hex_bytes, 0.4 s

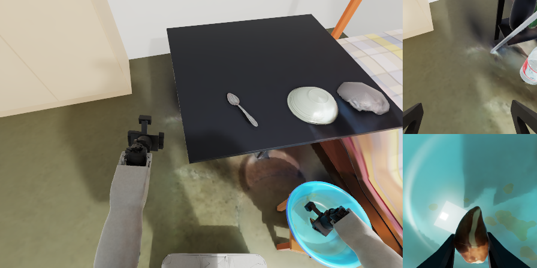R 565 1061 142, -1 100 0, 80 1 60, 33. L -218 705 446, -5 60 80, 99 12 -3, 89. Base. Camera 1380, 0 84 54, 100 0 0

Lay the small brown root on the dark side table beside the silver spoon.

8507FB3477DC83C76CFFF800800800800800800025800800800
